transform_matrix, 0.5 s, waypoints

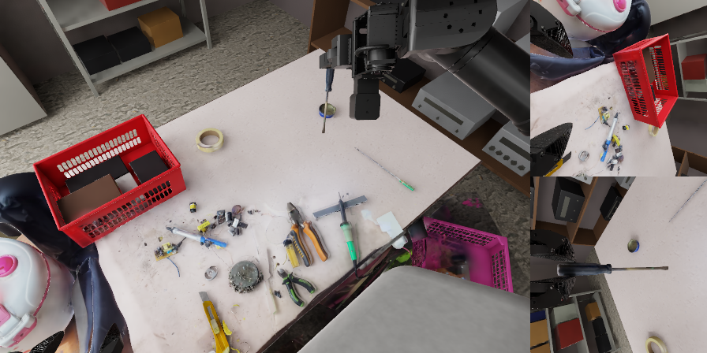R 665 -330 363, 68 -18 -71, 30 95 5, 20. L 372 330 163, 77 -22 -59, -26 -96 2, 92. Camera 147 61 823, 52 -22 -83, -39 -92 0
right matrix: -0.665 0.303 0.683 0.665 0.250 0.951 -0.179 -0.330 -0.704 0.051 -0.708 0.363; gripper: 0.020
left matrix: 0.577 -0.263 0.773 0.372 -0.139 -0.964 -0.225 0.330 0.805 0.022 -0.593 0.163; gripper: 0.092

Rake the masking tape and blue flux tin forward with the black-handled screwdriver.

right matrix: -0.570 0.398 0.719 0.704 0.345 0.910 -0.230 -0.363 -0.746 0.117 -0.656 0.325; gripper: 0.000
